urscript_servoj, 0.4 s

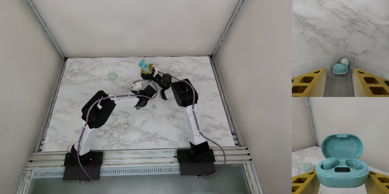R joints 19 146 77 79 -29 9, 549 -36 106, 67 72 16, 74 -67 -7, 58. L joints -48 125 82 -23 -41 -54, 396 22 26, 69 20 -70, 26 -96 -2, 34. Camera -147 -17 938, 50 -2 -87, -3 -100 1
servoj([0.3362, 2.5413, 1.3469, 1.3754, -0.4988, 0.1529]) # right
rq_move(98) # right
servoj([-0.8356, 2.1890, 1.4280, -0.3932, -0.7181, -0.9454]) # left
rq_move(163) # left

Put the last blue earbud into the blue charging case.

rq_move(209) # right
servoj([-0.8159, 2.2138, 1.4136, -0.3361, -0.6834, -0.9167]) # left
rq_move(160) # left
